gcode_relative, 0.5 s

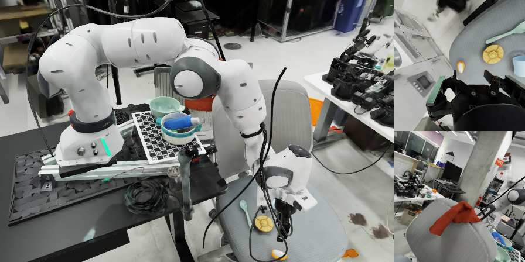R 518 -372 -70, -11 -16 -98, 54 82 -19, 83. Camera 46 -797 849, 27 73 -63, 94 -35 0

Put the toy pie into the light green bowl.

G91 G1 X12.4 Y68.2 Z7.0 A6.8 B-4.0 C18.7 S88.8
